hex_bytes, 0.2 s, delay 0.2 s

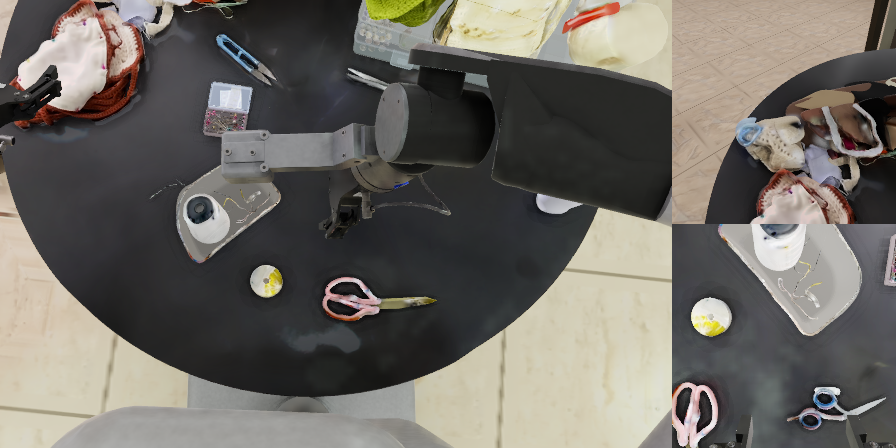R 23 703 180, -26 97 3, 2 -3 100, 64. L -334 687 314, 12 56 82, 99 1 -15, 70. Camera 841, 4 98 20, 100 -4 0

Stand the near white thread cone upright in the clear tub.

6ED8317DF7F16F17B6073800800800800800800000
